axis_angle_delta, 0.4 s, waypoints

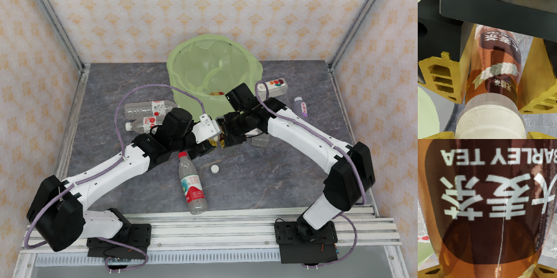R 284 -23 163, 17 47 -86, -92 -25 -31, 36. L 266 6 188, 42 -69 -59, -90 -42 -16, 36. Camera -151 37 947, 48 -3 -88, -2 -100 2

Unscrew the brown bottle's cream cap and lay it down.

right position: 0.1 -0.1 -0.1; rotation: -0.12 0.90 -0.42 0.3; gripper: 0.0
left position: -0.2 0.0 -0.1; rotation: -0.42 0.70 0.58 53.8; gripper: 0.0
